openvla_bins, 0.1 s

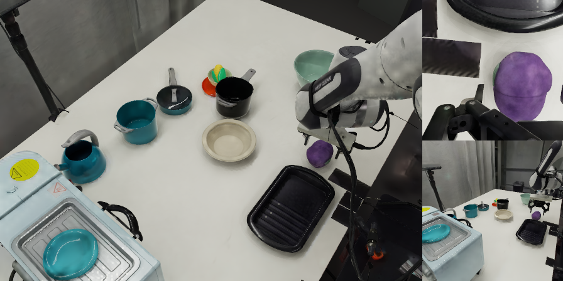R 309 27 1134, 0 63 77, -85 -40 33, 86. Camera 947, 0 -63 -78

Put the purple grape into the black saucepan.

128 129 129 128 128 128 251
